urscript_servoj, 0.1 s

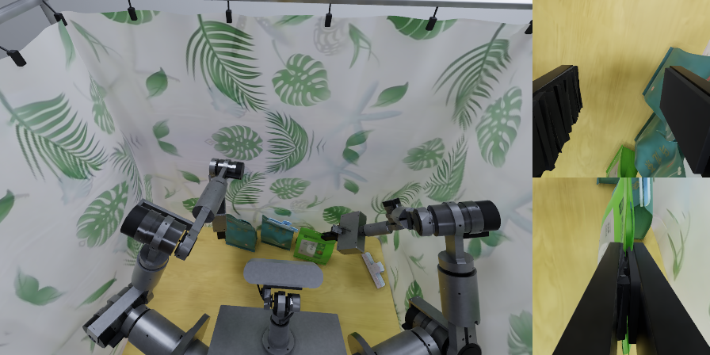R joints 81 85 63 107 -98 -56 39, 380 -185 215, 22 61 -76, 97 -20 11, 1. L joints -105 106 107 -94 157 84 -108, 338 214 300, -14 4 -99, 97 22 -13, 50. Camera -109 22 1135, 65 4 -76, 7 -100 1
servoj([1.4061, 1.4768, 1.1007, 1.8606, -1.7188, -0.9718, 0.6862]) # right
rq_move(251) # right
servoj([-1.8367, 1.8432, 1.8743, -1.6469, 2.7323, 1.4604, -1.8861]) # left
rq_move(76) # left

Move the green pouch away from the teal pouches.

servoj([1.3395, 1.4610, 1.0672, 1.7124, -1.7723, -0.9954, 0.9220]) # right
rq_move(255) # right
rq_move(80) # left
